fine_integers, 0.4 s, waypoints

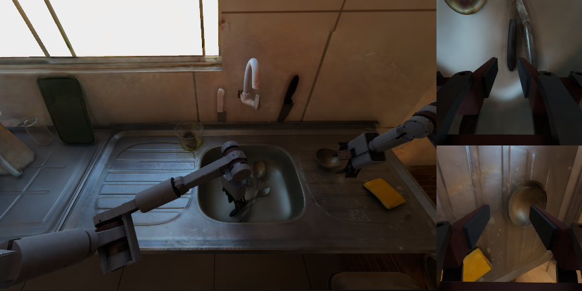R 577 -414 72, 43 0 -90, 90 0 43, 55. L 494 -51 -50, 7 -8 -99, -79 -61 -1, 29. Base. Head 0 46. Camera 113 0 648, 70 1 -72, 0 -100 -1
57748,-41388,7205,19753,19774,4391,5538,49391,-5118,-4975,27790,-13702,1526,2886,0,0,0,2,7989

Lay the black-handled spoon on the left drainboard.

57748,-41370,7202,19754,19771,4408,5636,49297,-5375,-9650,27753,-13640,1473,2861,0,0,0,-1,7977
